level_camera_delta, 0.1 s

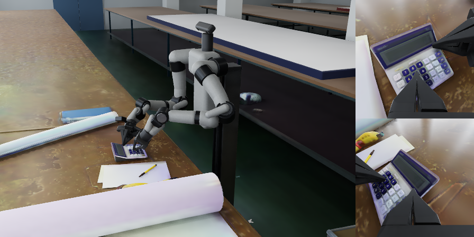R -274 791 1794, -23 58 -78, -90 18 40, 0. L -210 785 1720, -58 78 24, 22 -13 97, 0. Base. Camera 823, 0 34 94, 100 0 0

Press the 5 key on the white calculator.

R504508503502500497500 L501505500501500501500 B500500500
